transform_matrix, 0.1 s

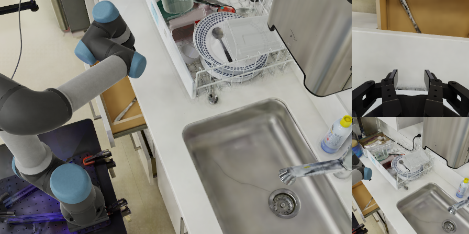R 335 395 143, 28 2 -96, -9 100 -1, 44. Camera 132 -587 1419, 17 47 -86, 94 -34 0
matrix: -0.957 -0.088 0.278 0.335 -0.086 0.996 0.020 0.395 -0.278 -0.005 -0.961 0.143; gripper: 0.044

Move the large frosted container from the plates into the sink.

matrix: -0.950 -0.071 0.303 0.382 -0.070 0.997 0.014 0.407 -0.304 -0.008 -0.953 0.185
